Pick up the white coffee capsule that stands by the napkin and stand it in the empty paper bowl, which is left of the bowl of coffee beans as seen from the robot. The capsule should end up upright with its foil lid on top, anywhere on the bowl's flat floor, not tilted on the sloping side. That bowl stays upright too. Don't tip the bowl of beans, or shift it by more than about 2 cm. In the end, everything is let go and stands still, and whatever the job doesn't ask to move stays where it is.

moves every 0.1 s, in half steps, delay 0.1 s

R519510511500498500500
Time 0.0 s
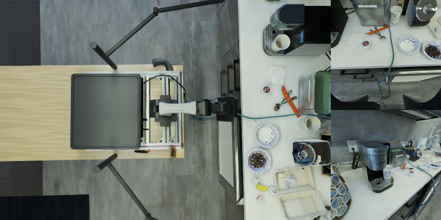C588 R588943266573568500499501400074

R538522525501496497500
R574542546501492497500
R603566561500490500500
R620588564499490503500
R625592561500492500500
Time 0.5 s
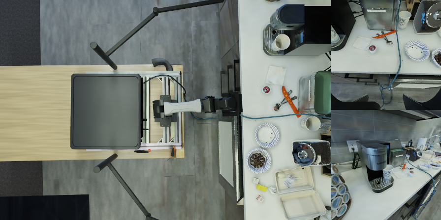C588 R599946274575566506507501400074

R624582556499494496500
R626576555500494493500
R629572553501494490500
R631572552499494488500
R629580548501492490500
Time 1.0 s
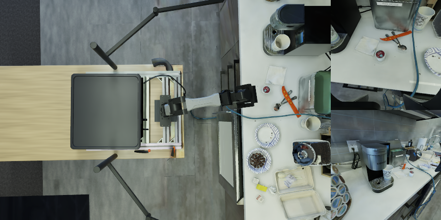C588 R621963286574566512515502401074

R626586548499490491500
R609584540500490493500
R592580532499490496500
R564564524498492497500
R548550521499492498500
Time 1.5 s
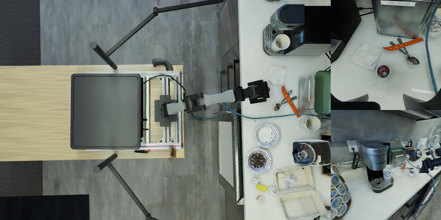C588 R641975292577563514517501401074

R527538515498492501500
R514532514499494503500
R505534511498494504500
R502538511499494506500
R499540510497494507500
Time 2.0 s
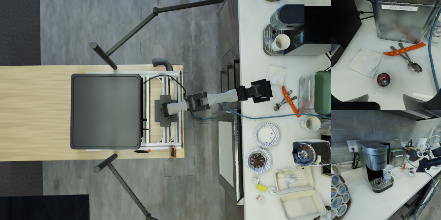C588 R647977294579559515518501402074

R499542510498494508500
R498538508498494508500
R496528505499496506500
R497510502
hold
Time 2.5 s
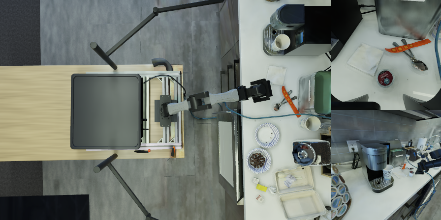C588 R647982295577562517520501402074

hold
hold
hold
hold
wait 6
R499494498
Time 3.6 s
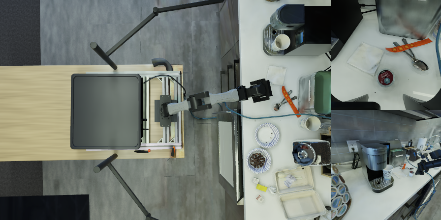C588 R647983295576562517521501402074

R500494500
R500494500
R514506503
R527518504
R542530508
R551542512
R550552510
R539554508
R533544507
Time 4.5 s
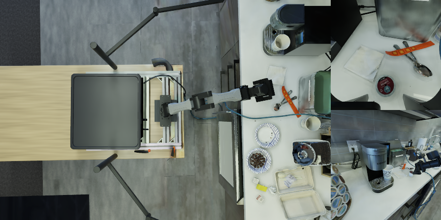C588 R652986296577561517521501402074

R532534508
R531530506
R528532505
R525536505
R522538504
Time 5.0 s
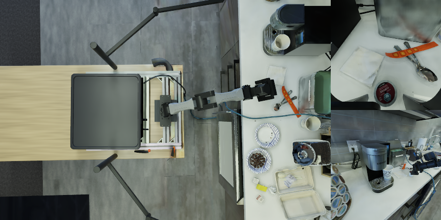C588 R656988297578561517521501402074

R522540504
R519534504
R517530503499500503495
R511526502499500503495
R511526502498500504493
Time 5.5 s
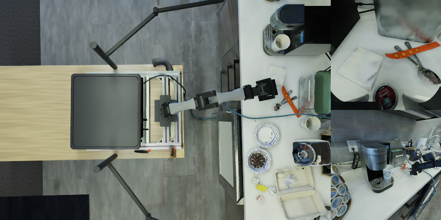C588 R658990297578561517521501402069

R511526502498500504493
R511528502498500504493
R503530501499500506493
R497524499499500506493
R496512498498500504493
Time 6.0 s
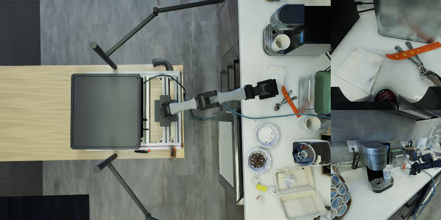C588 R660992298578561517521501402056

R496506498499500503493
R497504499499500503493
R497504499499502503493
R497504499499502503495
R496504498499500503495
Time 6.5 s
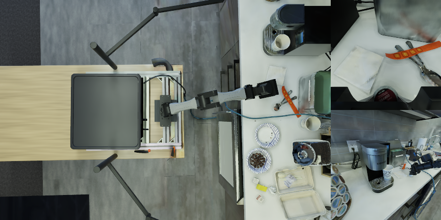C588 R660993298577561517521501402043

R494502499499500503507
R494504499
R496504498
R496504498
R496504498
R496504498
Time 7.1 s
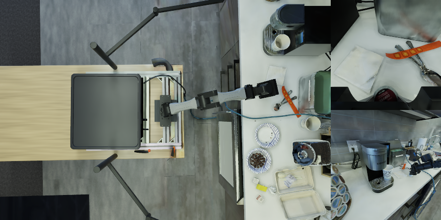C588 R660993298577561517521501402043

R496504498
R496502498
R496502498
R496502498
R496502498
R496502498
R496502498
R499490498500500500500
R499478498501500497500
R501450497502502492500
R502422496503502486500
R503382486504504481500
R504342478505504472500
R514316452507510464500
R520306426508514458500
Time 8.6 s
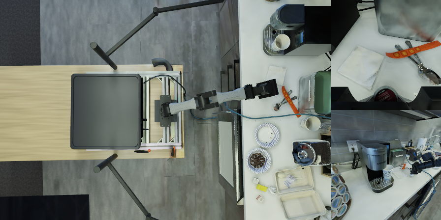C588 R658988297577562517521501402043

R522332389506520462500
R519368367505524468500
R515406360502526474500
R511430365501526480500
R507442370501524480500
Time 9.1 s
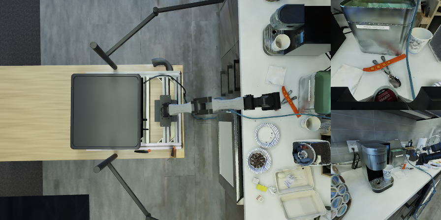C588 R660971275585553506507501400043

R505442371499524481500
R500452367501524483500
R500454367499524481500
R496470372500524486500
R494486376499522488500
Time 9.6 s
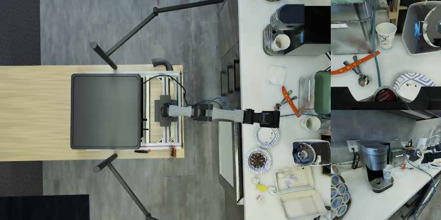C588 R659973251584555494492501400043

R498496393498520489500
R499514409500516493500
R504524435498512494500
R509530456499508496500
R512522475498504494500
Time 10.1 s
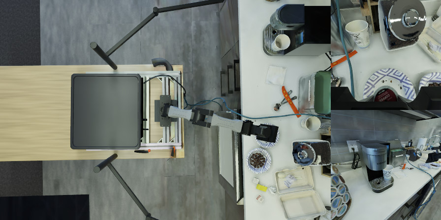C588 R655975230581556483478501402043

R516506484499502491500
R517494486497502488500
R517488486497502488500
R517488486497502488500
R517488486497502488500
R518488488497502488500
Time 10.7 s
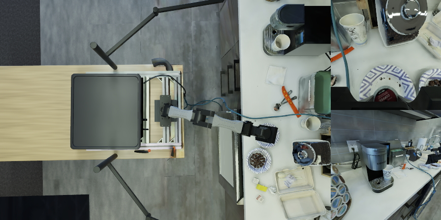C588 R654980229579559482477501403043

R518486488497502488500
R516486492498500489500
R511490495499500491500
R506496498
hold
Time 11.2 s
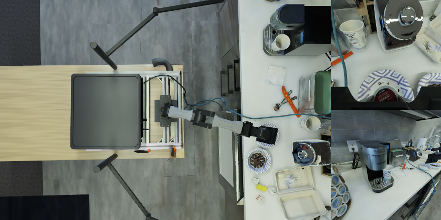C588 R656978227582554481477501403043

hold
hold
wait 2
R509510499501500504500
R521524498502500506500
R522540497502500511500
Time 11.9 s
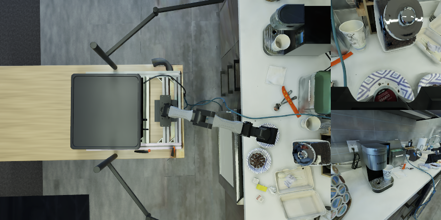C588 R657979227582554481477501403043

R516546499503500512500
R505542504504500514500
R501532504503500512500
R499522506502500511500
R497514507504500509500
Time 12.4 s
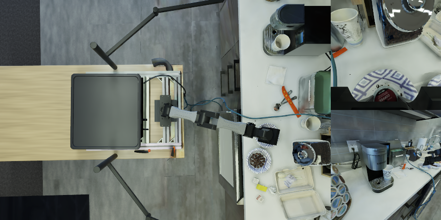C588 R661989226580557481477501403043

R497512507503500508500
R494512506503500508500
R494510506503500508500
R494512506503500508500
R494514506503500508500
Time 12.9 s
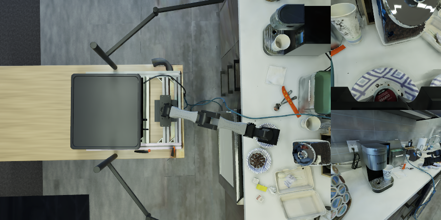C588 R661991226579559482477501403043

R496512508503500508500
R496510508503500508500
R494506506503500508500
R494506506503500508500
R493506507503500508524
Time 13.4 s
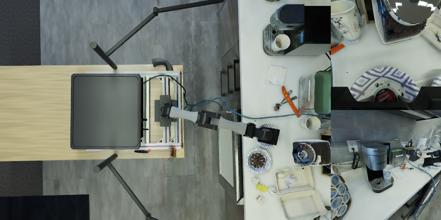C588 R661992226578559482477501403043

R493506507503500508524
R493506507502500506515
R494504506
R497502502
hold
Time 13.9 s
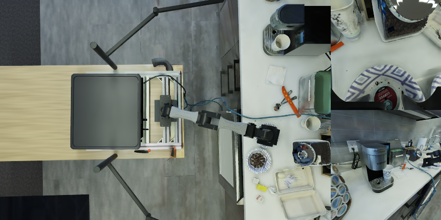C588 R660993226577562482477501403067

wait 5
R502482499499500496500
R503466498498500494500
R504434499497500488500
R504402499496500483500
R504378499496500479506
R503354498494500473506
R492338503493500471505
